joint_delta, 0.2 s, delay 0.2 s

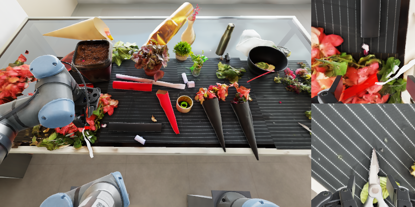R joints -127 -109 -108 -53 90 -84, 362 -741 65, 0 0 -100, 73 -69 0, 48. L joints -67 -72 -132 -66 90 112, 354 315 143, 0 0 -100, -100 -1 0, 88. Camera 74 9 744, 50 2 -86, 3 -100 -1

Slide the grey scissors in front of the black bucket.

R451466512522500417499 L500500500500500500499
